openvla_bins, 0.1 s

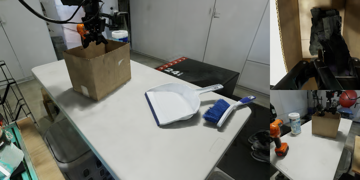R -185 -246 734, 3 85 52, -80 -29 52, 38. Camera 438, -3 -84 -54

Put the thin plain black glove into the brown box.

128 137 134 128 128 128 0
